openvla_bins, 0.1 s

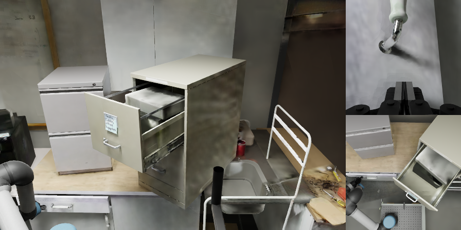R -847 603 1655, 62 10 78, -1 99 -12, 1. Camera 1121, 0 -92 -40

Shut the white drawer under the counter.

128 127 130 128 128 128 0
